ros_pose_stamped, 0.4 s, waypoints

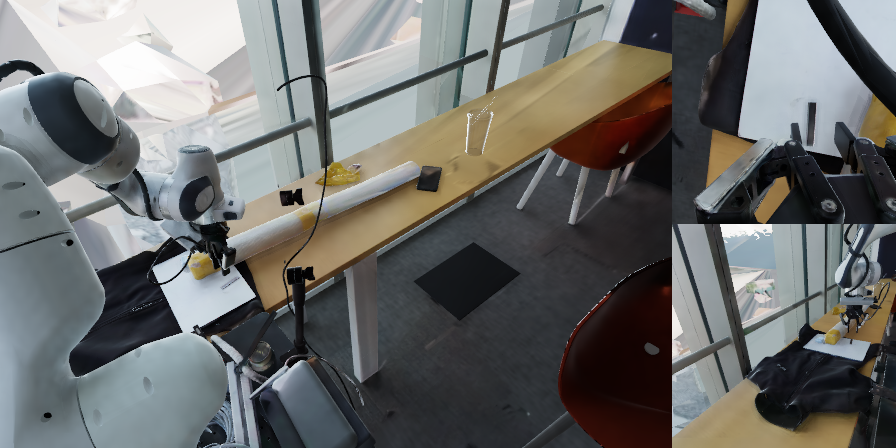R 512 -239 92, -5 12 -99, 97 23 -2, 36. Camera -299 -121 863, 65 -39 -66, -57 -82 -7
pose: {position: {x: 0.5123, y: -0.2386, z: 0.0924}, orientation: {x: -0.619, y: -0.783, z: -0.032, w: 0.057}}
gripper: {position: 0.0361}

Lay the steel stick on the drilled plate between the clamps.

pose: {position: {x: 0.5157, y: -0.2518, z: 0.0722}, orientation: {x: -0.637, y: -0.768, z: -0.038, w: 0.046}}
gripper: {position: 0.0357}
